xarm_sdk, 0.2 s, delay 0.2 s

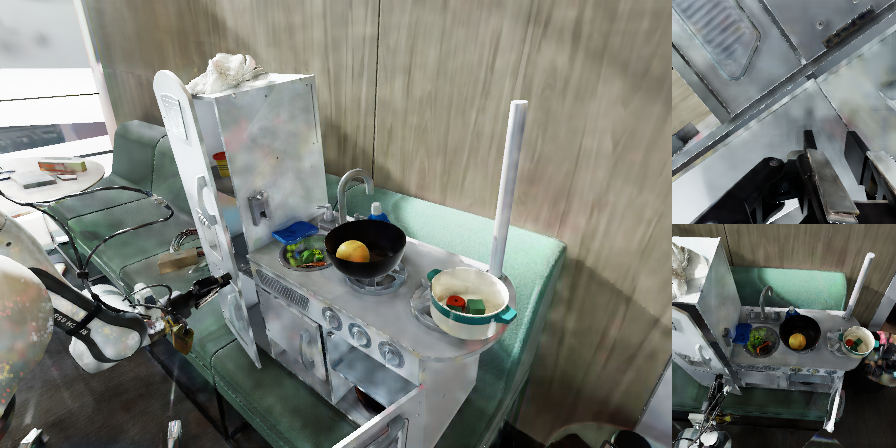R 656 -52 333, 69 -72 12, 49 34 -80, 28. Camera -162 -318 880, 90 -2 -43, -3 -100 0
arm.set_servo_cartesian([655.8, -52.5, 333.0, -81.7, 35.9, -131.4])
arm.set_gripper_position(266)

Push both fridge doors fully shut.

arm.set_servo_cartesian([682.3, -68.3, 330.9, -82.3, 36.5, -129.8])
arm.set_gripper_position(263)
